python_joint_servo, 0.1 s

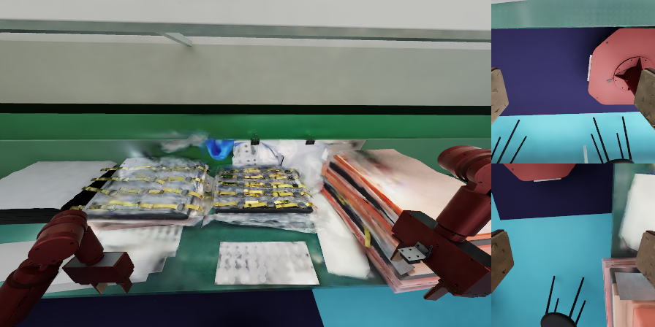R joints -6 32 48 -117 103 125 -26, 350 -422 282, -19 3 -98, 98 -6 -20, 74. L joints 36 71 -64 -111 -55 138 -52, 364 415 114, -19 -2 -98, 1 -100 2, 74. Base. Head 0 36. Camera 224 -1 699, 82 -1 -57, 0 -100 1
right.servo_j([-0.112, 0.563, 0.841, -2.038, 1.802, 2.182, -0.447])
right.gripper.move(0.074)
left.servo_j([0.620, 1.235, -1.112, -1.934, -0.957, 2.413, -0.911])
left.gripper.move(0.074)
base.move(0.000, 0.000, 0.000)
head.move(0.000, 0.630)

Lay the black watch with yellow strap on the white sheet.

base.move(0.009, 0.004, 0.013)
